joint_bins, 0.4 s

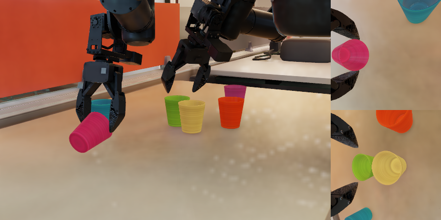R joints -27 -30 60 -116 81 2 98, 388 -86 97, 40 -15 -90, 49 87 7, 84. L joints -61 32 -90 -91 -27 65 -82, 448 212 50, -3 23 -97, -100 1 3, 75. Camera -171 922 321, 50 -83 -23, -86 -52 -1

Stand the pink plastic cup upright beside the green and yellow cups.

178 106 79 84 90 191 111 255 166 155 207 109 200 49 160 176
